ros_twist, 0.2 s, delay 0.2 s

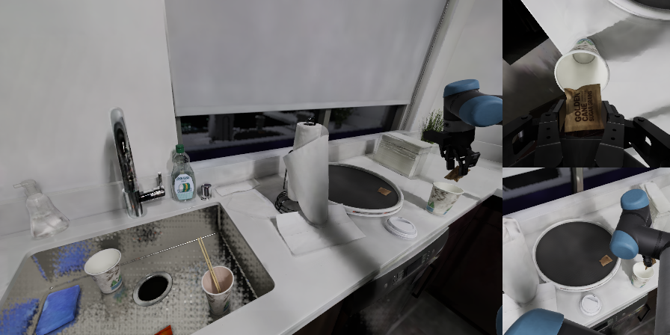R 478 -386 190, -16 -34 -93, 90 -43 0, 42. Camera 149 558 465, 84 -36 -42, -37 -93 4

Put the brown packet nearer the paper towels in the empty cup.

twist: {linear: {x: -0.002, y: 0.017, z: -0.201}, angular: {x: 0.00, y: 0.00, z: 0.00}}
gripper: {position: 0.042}
